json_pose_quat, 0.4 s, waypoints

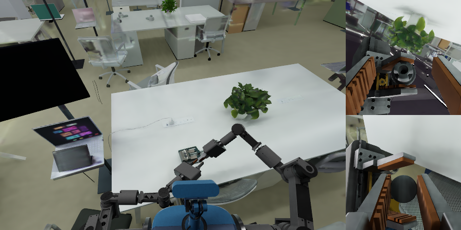R 406 -108 218, -27 71 -65, 13 -64 -76, 18. L 389 -93 208, 65 -74 -18, 62 65 -44, 43. Camera -41 78 1137, 67 -2 -75, -3 -100 0
{"right": {"position": [0.406, -0.108, 0.218], "rotation": [0.408, -0.900, -0.115, 0.098], "gripper": 0.018}, "left": {"position": [0.389, -0.093, 0.208], "rotation": [0.507, 0.149, 0.753, -0.392], "gripper": 0.043}}

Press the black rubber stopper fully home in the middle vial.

{"right": {"position": [0.407, -0.108, 0.218], "rotation": [0.408, -0.900, -0.114, 0.097], "gripper": 0.012}, "left": {"position": [0.380, -0.083, 0.220], "gripper": 0.042}}
